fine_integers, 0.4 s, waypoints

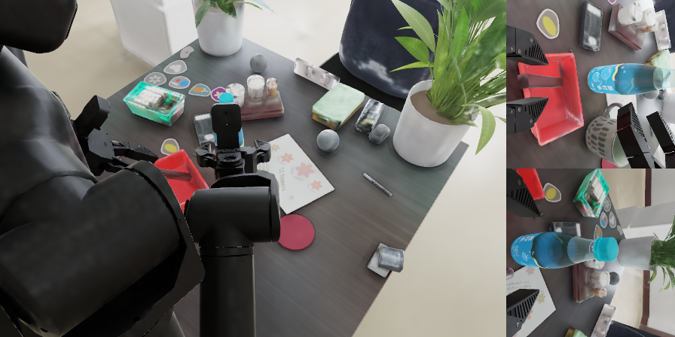R 370 0 134, 53 63 -57, 77 -64 0, 95. L 230 116 82, 64 -29 -71, -41 -91 -1, 46. Camera -5 -427 790, 44 42 -79, 70 -72 0
36988,1,13435,-22524,-10477,-11704,9539,22990,11557,8211,27033,-5888,11186,4593

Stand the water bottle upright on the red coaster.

40671,5417,8721,-22538,-10476,-11672,9652,22998,11559,8210,27030,-5882,11181,4499
